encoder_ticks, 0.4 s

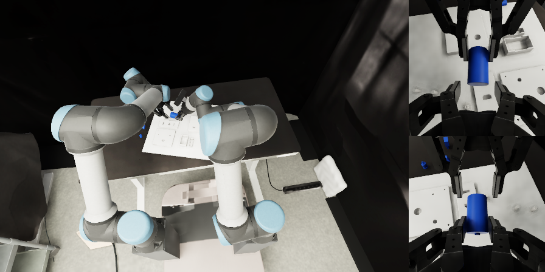R joints -171 -62 108 -157 -62 -51, 597 97 102, 24 52 -82, 91 -41 0, 31. L joints -189 -56 88 -111 -123 109, 624 156 98, -23 -52 -82, -91 41 0, 49. Camera -170 -14 1076, 53 -2 -85, -7 -100 -2
102,1342,3276,266,1345,1463,31,-97,1412,3048,782,644,3288,49

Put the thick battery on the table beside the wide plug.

102,1342,3276,266,1345,1463,0,-115,1399,3071,760,641,3267,49
